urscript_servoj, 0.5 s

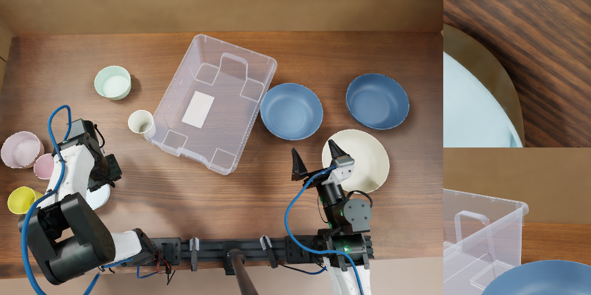R joints 5 1 1 1 -9 4, 242 -205 198, 97 23 0, 23 -97 -9, 98. L joints 22 88 49 -53 -12 -5, 201 370 50, -10 16 -98, 47 -86 -19, 42. Camera 28 29 898, 30 0 -95, -2 -100 0
servoj([0.0902, 0.0226, 0.0088, 0.0224, -0.1634, 0.0713]) # right
rq_move(0) # right
servoj([0.3886, 1.5384, 0.8538, -0.9169, -0.2029, -0.0935]) # left
rq_move(147) # left

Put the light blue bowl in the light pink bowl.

servoj([-0.1408, 0.3698, 0.2131, -0.0964, -0.5483, -0.1277]) # right
rq_move(47) # right
rq_move(255) # left
